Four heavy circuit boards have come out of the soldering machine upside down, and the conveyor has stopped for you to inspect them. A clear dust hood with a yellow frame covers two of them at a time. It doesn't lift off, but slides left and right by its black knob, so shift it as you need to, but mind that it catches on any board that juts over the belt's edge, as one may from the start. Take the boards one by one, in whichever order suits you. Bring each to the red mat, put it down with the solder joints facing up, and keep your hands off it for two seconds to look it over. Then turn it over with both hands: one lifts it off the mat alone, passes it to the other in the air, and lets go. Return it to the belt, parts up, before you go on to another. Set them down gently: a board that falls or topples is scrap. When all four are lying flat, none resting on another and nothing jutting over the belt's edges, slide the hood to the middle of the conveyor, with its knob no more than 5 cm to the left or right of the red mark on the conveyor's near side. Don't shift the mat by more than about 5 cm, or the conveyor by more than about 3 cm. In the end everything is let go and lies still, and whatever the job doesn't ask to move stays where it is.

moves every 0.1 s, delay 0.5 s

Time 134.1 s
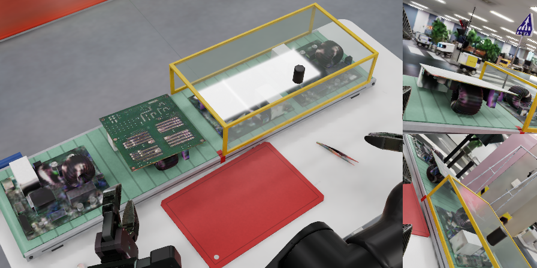C549 R592747460409517538539563567048e706678414 L461752428501510600529595490054e489704297

L500502509500502503500
L500500505
L500500506
L501501507
L502502508
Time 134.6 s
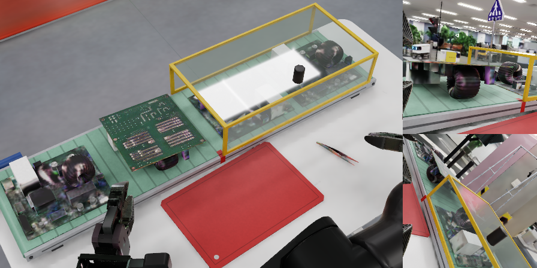C549 R592747460409517538539563567048e706678414 L462756433513512598510599487044e486706307

L501501505
L500500503
hold
hold
hold
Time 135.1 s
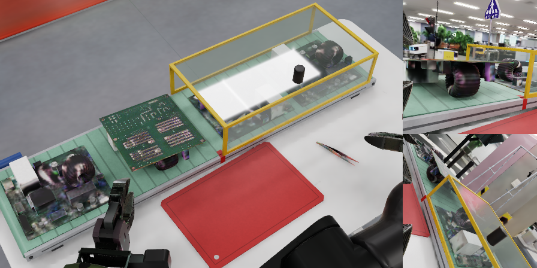C549 R592747460409517538539563567048e706678414 L462757436514512598508599487044e486707310

hold
L502499506
L503500511
L504501522
L504502530
L504501535
L502501536
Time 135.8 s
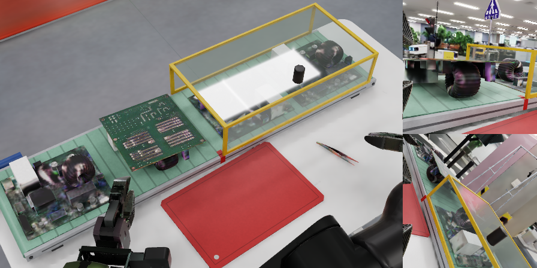C549 R592747460409517538539563567048e706678414 L463758437514512598508599487044e486708312

L503502536
L504502535
L502501520
L500500517
L500503519
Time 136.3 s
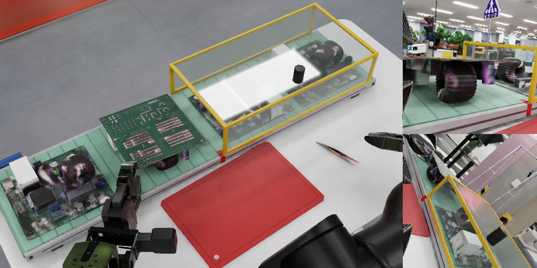C549 R592747460409517538539563567048e706678414 L465759450514512598508599486044e488711322

L503499517
L500499509
L499500507
L501499505501500501460
L500498502501500501460
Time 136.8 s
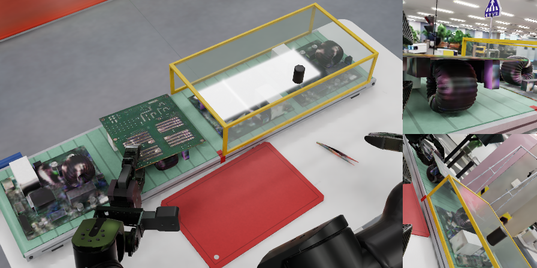C549 R592747460409517538539563567048e706678414 L467761463514513598508599486044e490713335

L498499500500500500467
L497494502501499500477
L497494502501499500477
L498495501502500500477
L497491501
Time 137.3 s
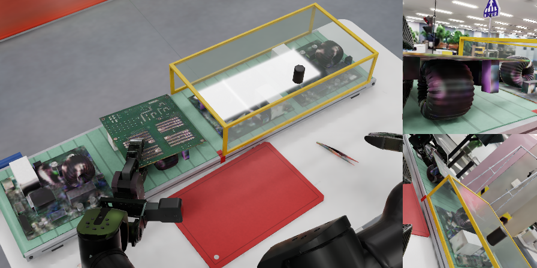C549 R592747460409517538539563567048e706678414 L468762467514513598507599486029e490712340

L498488502
L499484502
L500482502
L500480503503499499490
L500479504503499499490
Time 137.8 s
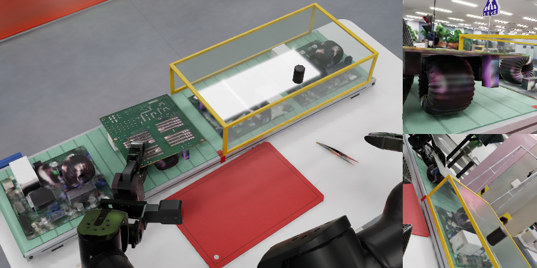C549 R592747460409517538539563567048e706678414 L468762467514513598507599486024e490712340

L500482504503500500490
L500482503503500500490
L499481503503500499490
L499482503504500499490
L500485504504500500490
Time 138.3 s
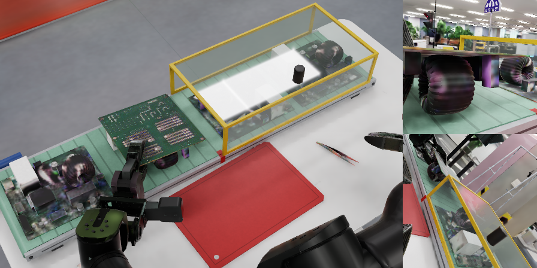C549 R592747460409517538539563567048e706678414 L468760466514515598507598484024e490713337

L501487504503500500490
L500487504503500500490
L499487504503500500490
L498487504503500499490
L499489503503500499490
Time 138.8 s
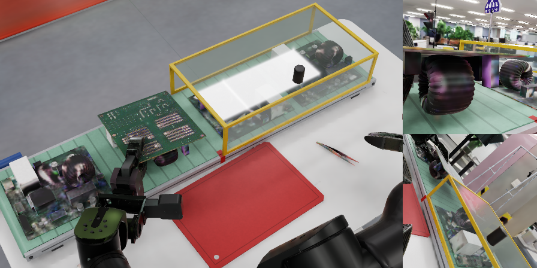C549 R592747460409517538539563567048e706678414 L468758466514515598507598484024e489712334

L499493502
L499498501
hold
hold
hold
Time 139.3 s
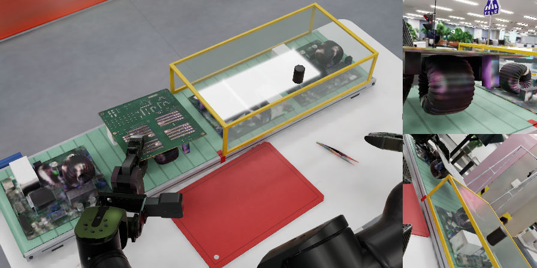C549 R592747460409517538539563567048e706678414 L468756466514514598507599485024e489712334

hold
R499501499498501500500 L504501494
R498501497496501501500 L508501489500499500490
R497501494493501503500 L515502478
R496502492490502504500 L521503471500498500490
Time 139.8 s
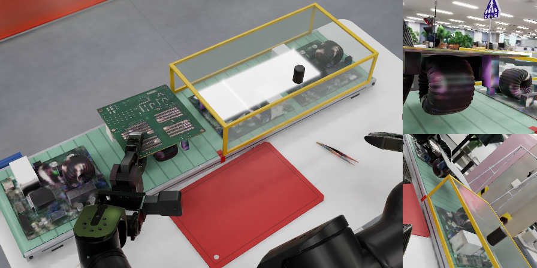C549 R592747460409517538539563567048e706678414 L468754467514512598507599486024e489712333

R496502492491502504500 L520503474
R495502491491501504500 L521504474499499500490
R495503491489502505500 L520502471499498500490
R494502490488503506500 L522502468500498500490
R494502490488503505500 L526503468
R494502490488502505500 L526503469499499501490
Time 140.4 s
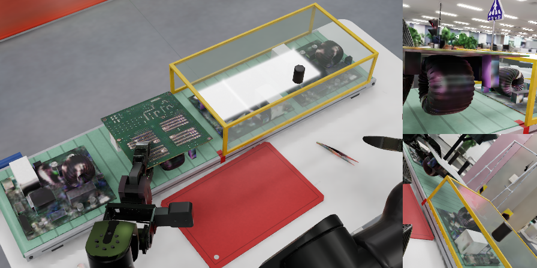C549 R590748458409517538538572558048e706678414 L473754458511512599508599487024e491714321

R494502490488502506500 L524502469
R494502490488502505500 L525503469
R494502490488502505500 L526503469
R494501491488503506500 L526504470500500500490e513492472
R494502491488503506495 L527503470e514492474
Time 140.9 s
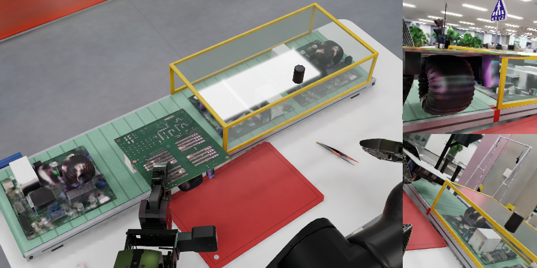C549 R588749454409517539533585541048e706680412 L482755444507512599508599487024e495713303

R493502490488502505495 L526504470
R494502491488502505500 L526503471
R494500491488502505500 L530505475499497500490
R494501492489503505500 L534505479500494500490
R495500494492502504500 L530504486500495499490
